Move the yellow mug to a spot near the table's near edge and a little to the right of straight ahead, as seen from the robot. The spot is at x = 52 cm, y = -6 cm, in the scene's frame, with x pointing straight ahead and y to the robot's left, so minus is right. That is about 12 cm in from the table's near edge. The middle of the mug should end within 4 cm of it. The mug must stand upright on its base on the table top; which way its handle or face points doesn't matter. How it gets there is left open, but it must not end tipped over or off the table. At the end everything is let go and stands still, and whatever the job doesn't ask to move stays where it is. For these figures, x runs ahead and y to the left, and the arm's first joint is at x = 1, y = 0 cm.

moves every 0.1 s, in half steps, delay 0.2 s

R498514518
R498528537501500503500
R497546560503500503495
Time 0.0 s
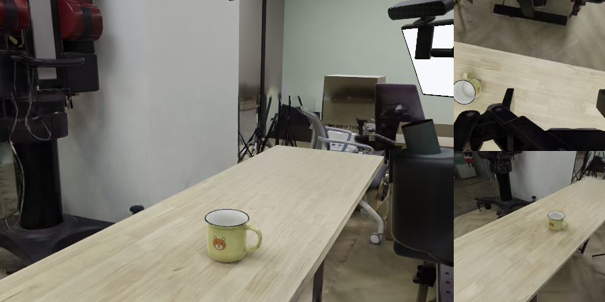C513 R503485364521598501469508405088e607406349

R497560579505498504495
R498556575505498504495
R500558576505496504495
R498558575505496504500
R500558578505496504500
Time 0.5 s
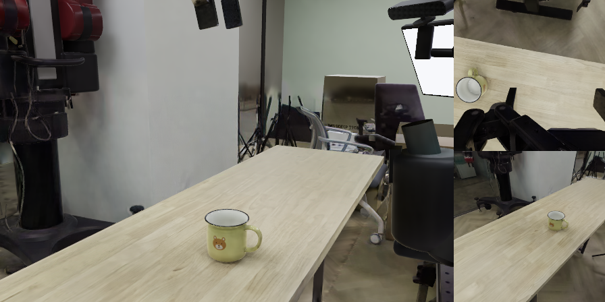C513 R502495376519598502467509406081e605406351

R499562580505496504500
R498566582505496504500
R499566580505496504500
R500568578505496504493
R500568578507494504493
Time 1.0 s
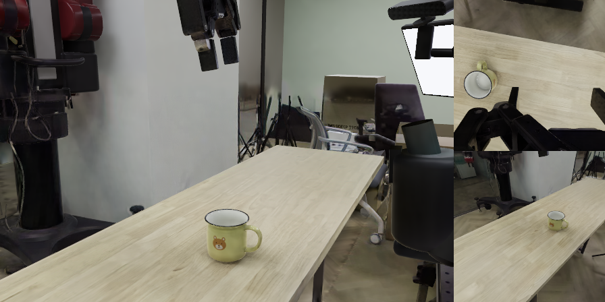C513 R501506388517598504467510406079e601407353

R498566575507494504494
R498568575507494504500
R498570575505496504500
R499570573505496504500
R499572573505496504492
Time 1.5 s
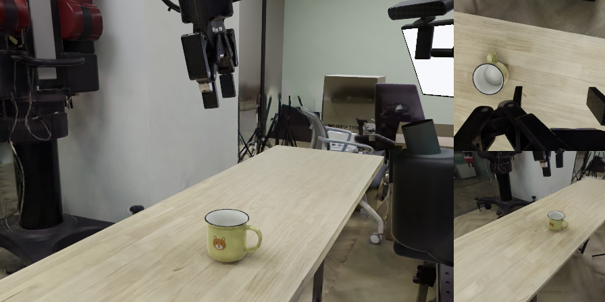C513 R501518401515599508468512406072e596408357

R499572573505496504492
R498572571505496504494
R498574571505496504500
R498576571505494504500
R496574568505494504500
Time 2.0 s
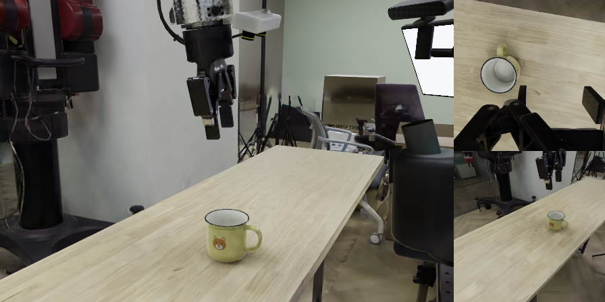C513 R500532413513599510467513406064e589410363

R497576566505494504494
R498578565505496504494
R496578564505496504494
R496580564505496504500
R494582563507496504500
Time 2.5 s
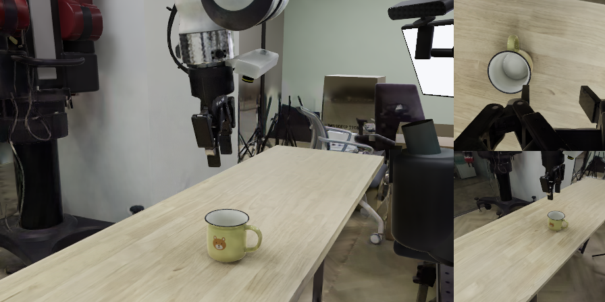C513 R500546423510599512468515407058e581415370

R493578561507496504500
R491556547505496504500
R489548541
R487540538
R488536536
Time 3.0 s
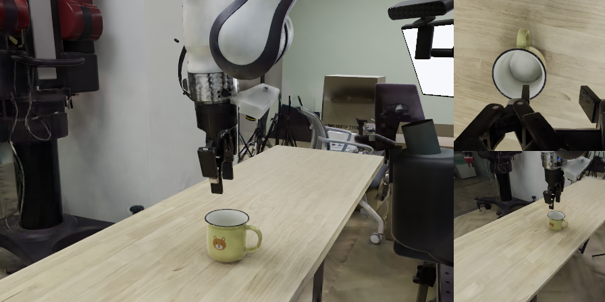C513 R501560430508599514468516407057e574420376

R491534535506498502500
R491530533506498502500
R492526529
R492520525
R491518522
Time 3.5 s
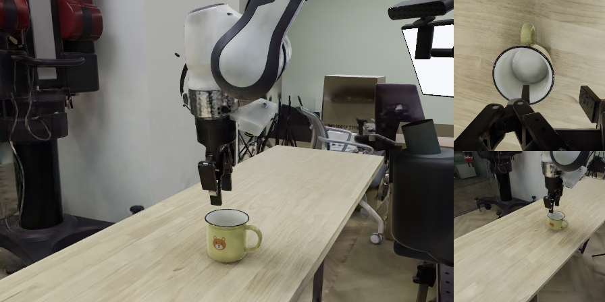C513 R500567434507599515469517406057e571423379

R491516522
R492518523
R493514521
R494508519
R494504517
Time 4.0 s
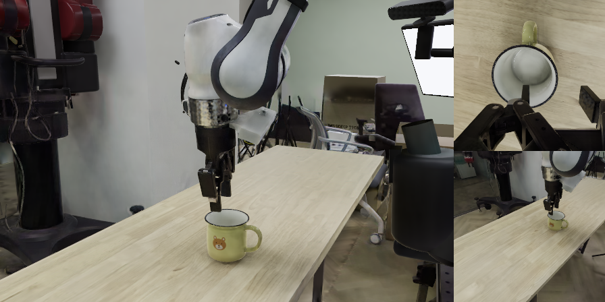C513 R500570435507599515469517406057e569425380

R492500516
R494498517
R495498515
R496500513
R497500508
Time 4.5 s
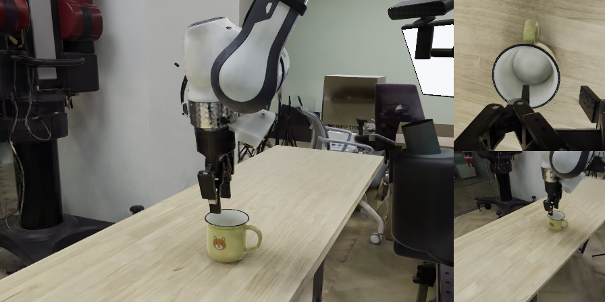C513 R499570436507598516469518406057e568426381

R499502504
hold
hold
hold
hold
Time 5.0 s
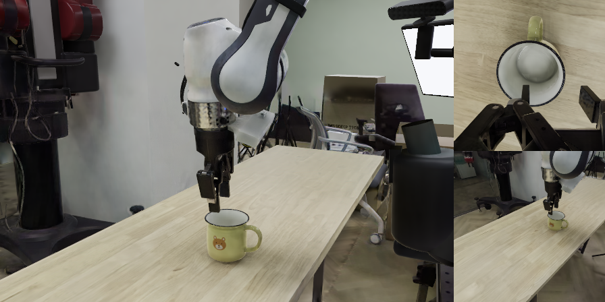C513 R499571437507598517469518407057e567427382

hold
R501516498
R501534498
R503558497
R503576497
R503576499
R499570502
R495552503
R492536504
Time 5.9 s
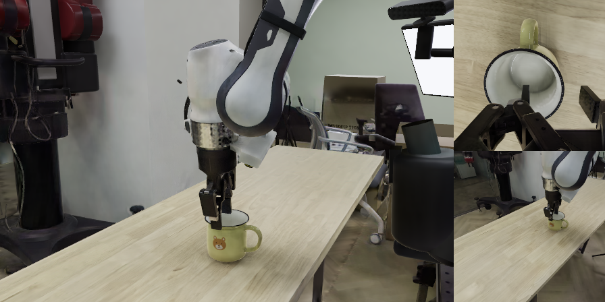C513 R500582436506598516469517407057e563432384

R492522504
R495512503
R496506501
R497504501
R498502499502498501460
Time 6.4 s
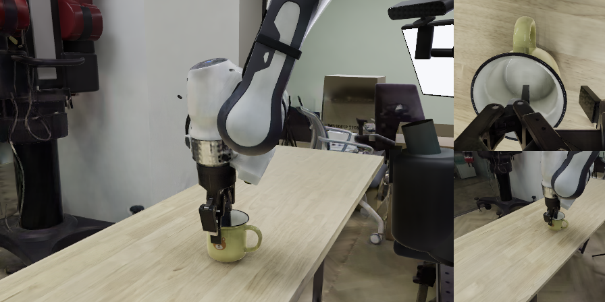C513 R500587437506599516469517407057e560436386

R498502499502498501460
R500500500502498501460
R501500498503500499460
R501500498503500499464
R501500496503500499473
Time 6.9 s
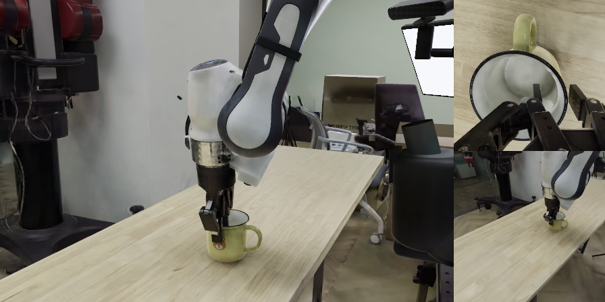C513 R499588437506598517469518407027e560436386

R501500496500500500482
R503500499500500500489
R503500499500500500489
R503500499500500500490
hold
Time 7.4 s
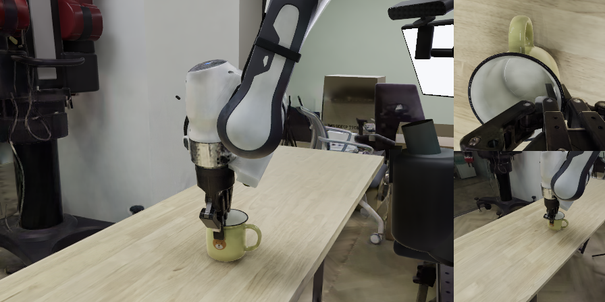C513 R499588437506598518469519407010e560435385

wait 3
R503484499
R503468499
R505440485
R508412471
R508416471
R509428473
R511448480
R511466487
R509474490
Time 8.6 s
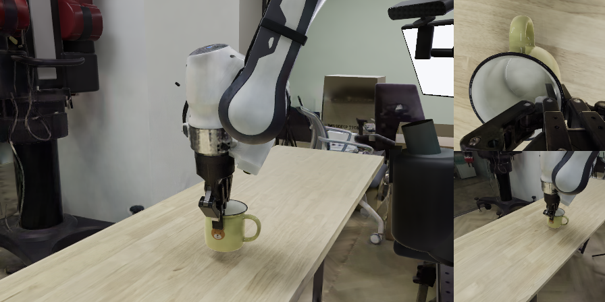C513 R499580435505598518470519407010e563431382

R504478493
R502482494
R499488497
R500496500
hold
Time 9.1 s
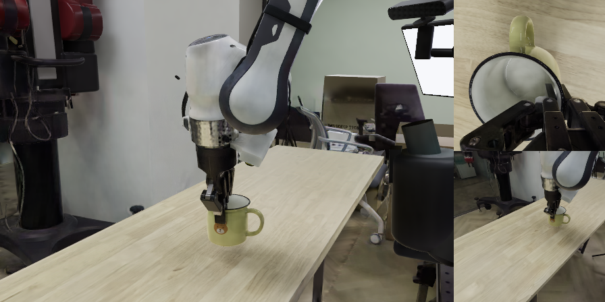C513 R500576433506598518470519407010e565429381

R499504502
R499504502
R497504501
R497504501
R497504501
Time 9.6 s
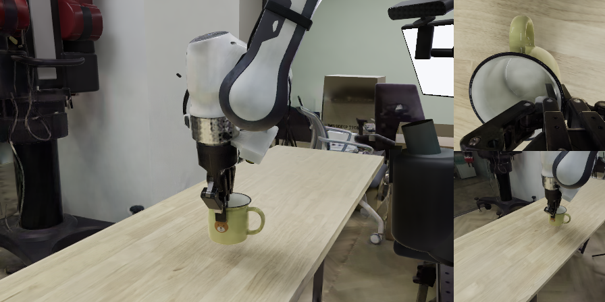C513 R500576433506598518469519407010e565428380

R497504501
R497504501
R497504501
R500498481
R501490460
R505490434
R508486412
R507482420
R509502427
R510522438
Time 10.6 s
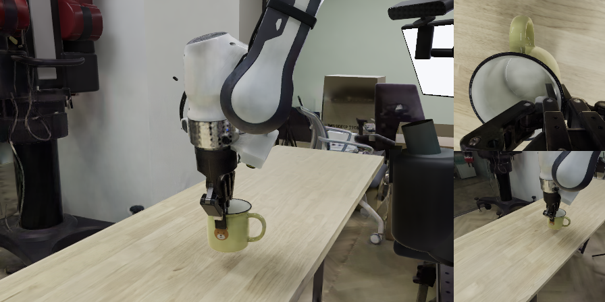C513 R500577421507598516471517406010e565427378

R509540461
R508552477
R502550494
R498546506
R495534509
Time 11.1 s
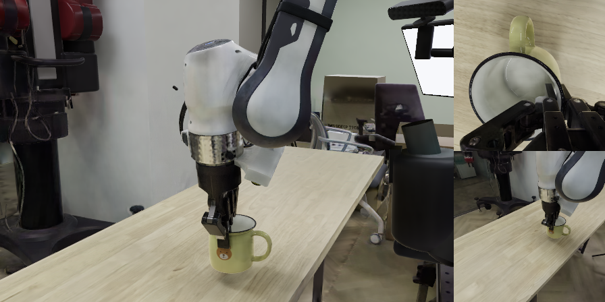C513 R502583414507599515470517406010e563427375

R492524512505502504490
R488514511505502504490
R485510512505502504490
R485506512506502502534
R485506512506502502534
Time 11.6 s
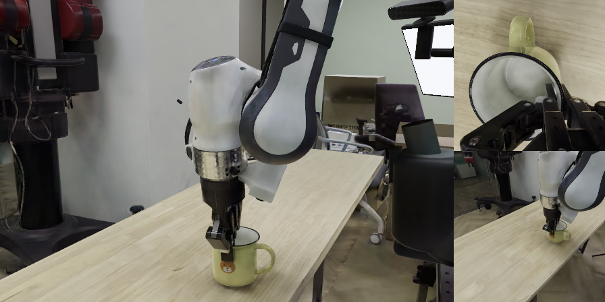C513 R503587413507599515470516406010e561430376

R485506512506502502533
R488508511506502502525
R494510506504500501516
R497512503502500501507
R497510501
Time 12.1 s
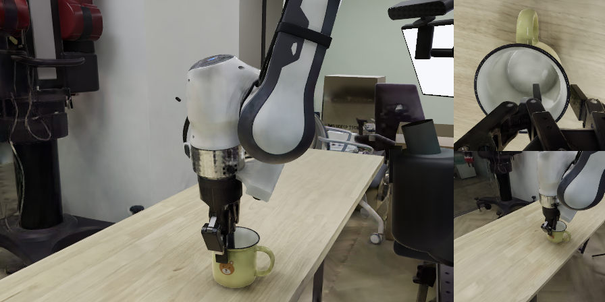C513 R502586415506598517469518407044e560430376

R497506501
hold
hold
hold
hold
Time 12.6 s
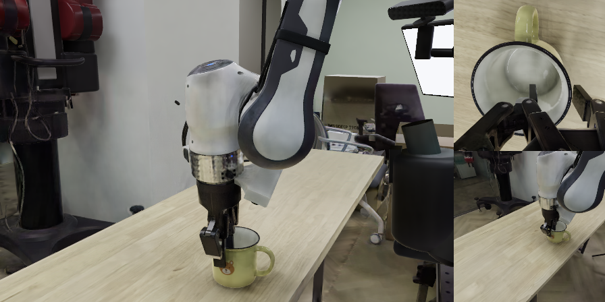C513 R501588415506598517469518407044e559431376

R503498499
R503476499500500500540
R503454499500500500540
R503416499500500500540
R508382496501500498533
R515366492499500497524
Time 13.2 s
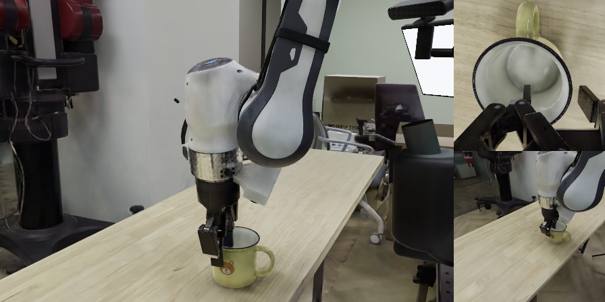C513 R499584416505598518469519407068e562428375

R521362486497498497515
R529398482495498496507
R533438482493498496500
R534472480493498496500
R532492481491498495500
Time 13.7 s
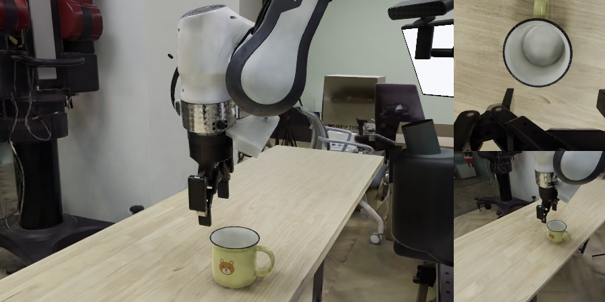C513 R498565417504598520468521408088e570421371

R527498483493496496500
R524496485493496496500
R518492489495496496500
R513490492
R506490496
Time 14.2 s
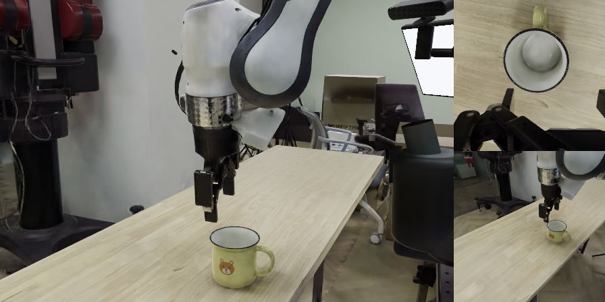C513 R501566415506598518469518407088e573419371

R503494499
hold
hold
R497504501
R497504501
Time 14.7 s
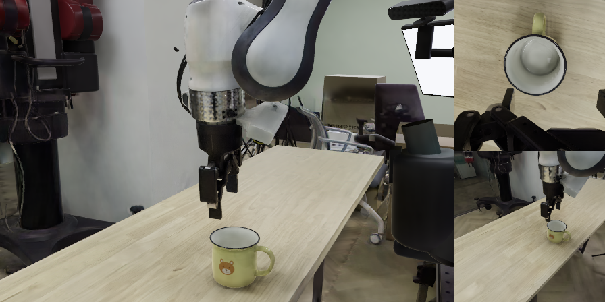C513 R502564415506598517470518406088e575418370

R497504501
R497504501
R497504501
R497504501
R497504501
R497504501
R497504501
R497504501
R497502501
R497502503
R495500503
R495500503
R495500503
R495500503
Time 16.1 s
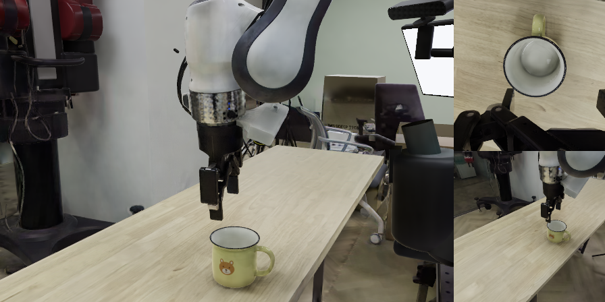C513 R502565414506598517470518406088e574418370

R495500503
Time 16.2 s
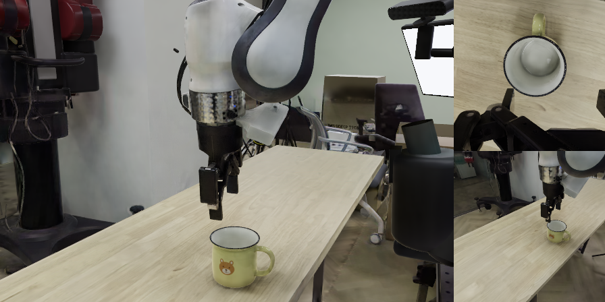C513 R502564414506598517470518406088e574418370

done
